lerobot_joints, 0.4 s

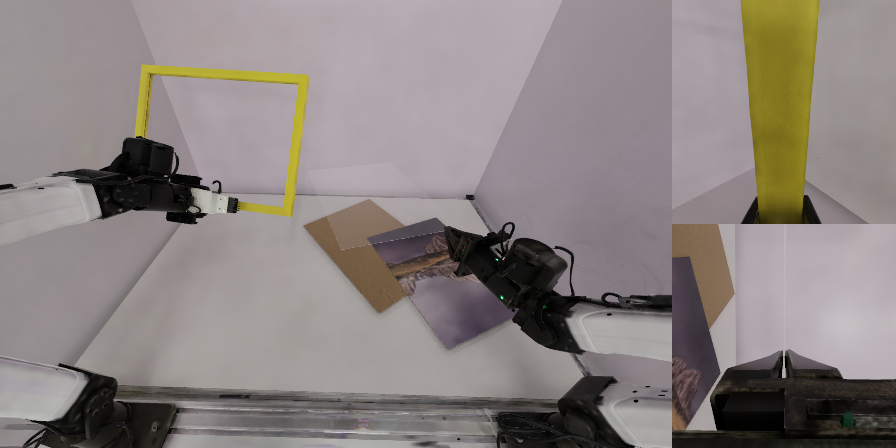R joints 29 69 17 48 11 91, 335 -254 208, 95 30 -8, 8 2 100, 1. L joints -11 80 62 -21 -1 89, 405 324 225, 76 -13 -63, -62 11 -77, 20. Camera -89 6 590, 76 0 -66, 2 -100 1
{"right_j1.pos": 28.8, "right_j2.pos": 69.1, "right_j3.pos": 16.8, "right_j4.pos": 48.5, "right_j5.pos": 11.4, "right_j6.pos": 91.5, "right_grip.pos": 2, "left_j1.pos": -11.3, "left_j2.pos": 79.6, "left_j3.pos": 61.9, "left_j4.pos": -21.3, "left_j5.pos": -1.2, "left_j6.pos": 89.2, "left_grip.pos": 22}

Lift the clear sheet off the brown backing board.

{"right_j1.pos": 16.4, "right_j2.pos": 61.6, "right_j3.pos": 17.3, "right_j4.pos": 39.5, "right_j5.pos": 2.7, "right_j6.pos": 90.1, "right_grip.pos": 0, "left_j1.pos": -10.4, "left_j2.pos": 84.0, "left_j3.pos": 65.6, "left_j4.pos": -26.4, "left_j5.pos": -1.4, "left_j6.pos": 87.9, "left_grip.pos": 0}
